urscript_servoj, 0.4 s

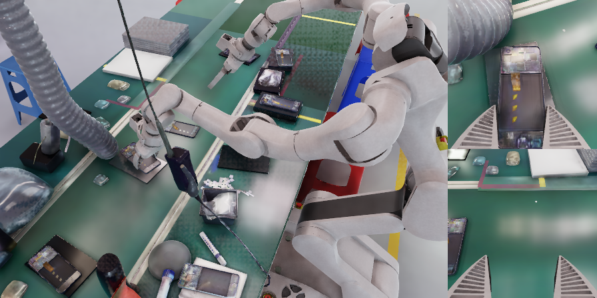R joints 39 -78 -104 -108 115 -33 -37, 617 -356 140, 57 -1 -82, -2 -100 0, 99. L joints 2 -12 0 -54 53 73 -49, 701 111 54, 37 -15 -91, -36 -93 1, 73. Camera 88 835 1020, 27 -65 -71, -92 -38 0
servoj([0.6803, -1.3620, -1.8161, -1.8872, 2.0139, -0.5712, -0.6392]) # right
rq_move(44) # right
servoj([0.0393, -0.2143, 0.0083, -0.9412, 0.9238, 1.2762, -0.8625]) # left
rq_move(101) # left

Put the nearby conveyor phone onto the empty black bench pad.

rq_move(43) # right
servoj([-0.0014, -0.1713, 0.1351, -0.9019, 0.9426, 1.2430, -1.0381]) # left
rq_move(124) # left
